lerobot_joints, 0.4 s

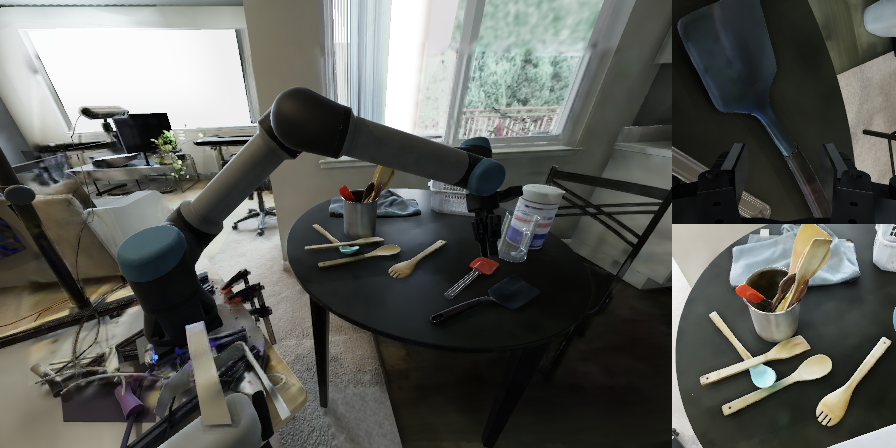R joints -213 -40 58 -104 -124 21, 655 -433 128, -35 -44 -82, -69 -47 55, 42. Camera 3 -568 496, 59 67 -46, 74 -67 -3
{"j1.pos": -213.1, "j2.pos": -39.9, "j3.pos": 58.0, "j4.pos": -104.5, "j5.pos": -124.3, "j6.pos": 20.8, "grip.pos": 49}

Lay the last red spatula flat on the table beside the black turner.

{"j1.pos": -213.5, "j2.pos": -41.5, "j3.pos": 59.5, "j4.pos": -104.2, "j5.pos": -122.2, "j6.pos": 20.7, "grip.pos": 50}
